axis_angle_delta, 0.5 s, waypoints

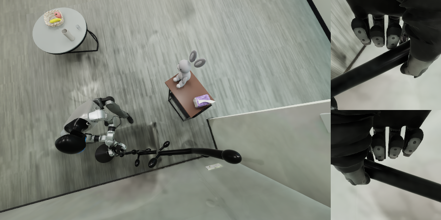R 312 -3 662, 69 54 -49, -72 61 -33, 18, tips -11 -87 131, -12 -120 135, -3 -86 84, 11 -90 81, 23 -97 75. L 340 57 763, 92 -39 8, 36 73 -58, 10, tips 6 87 131, 7 111 133, 9 90 84, 21 93 81, 32 98 73. Camera 319 517 1760, -13 8 -99, 51 86 0

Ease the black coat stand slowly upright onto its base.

right position: 0.2 0.0 -0.2; rotation: 0.50 0.87 0.01 1.0; gripper: 0.0
left position: 0.0 0.0 0.2; rotation: 0.76 -0.42 0.50 0.5; gripper: 3.7; thumb: -0.3 -0.9 0.4; index: -0.3 1.3 0.5; middle: 0.0 0.0 0.0
